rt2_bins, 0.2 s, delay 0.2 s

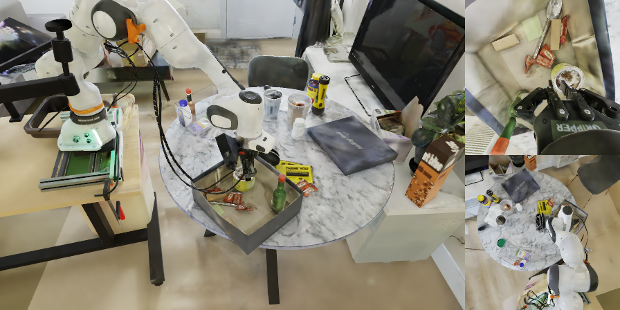R 538 -357 95, -1 0 -100, -1 100 0, 27. Camera 307 -1080 907, 17 71 -68, 97 -24 -1

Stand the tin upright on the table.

0 128 129 126 128 128 128 178
